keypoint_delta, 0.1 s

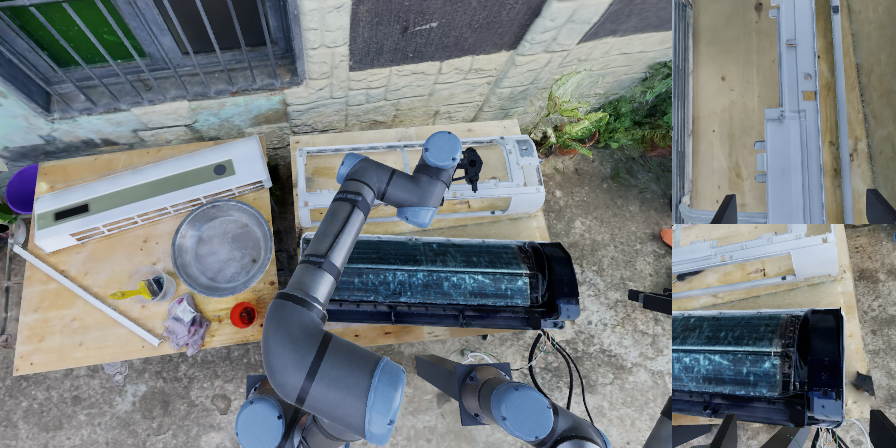R 621 732 58, -23 92 32, 97 23 4, 87. L 275 945 380, 21 97 16, 6 15 -99, 87. Camera 1143, 0 96 27, 100 0 0

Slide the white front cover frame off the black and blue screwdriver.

done
